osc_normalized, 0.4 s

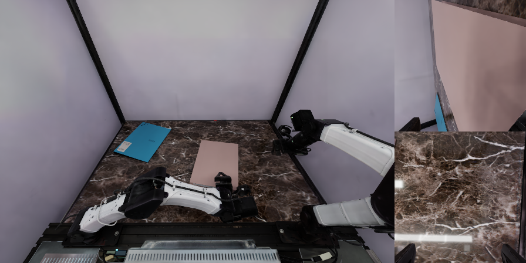R 292 -397 150, 38 2 -92, 2 -100 -1, 84. L 194 -104 58, 91 -3 -41, -41 -5 -91, 79. Camera -165 3 675, 76 0 -65, 0 -100 -1

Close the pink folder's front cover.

[0.000, 0.000, 0.000, 0.000, 0.000, 0.000, -0.77, 0.005, 0.000, -0.002, 0.000, 0.000, 0.000, -0.66]
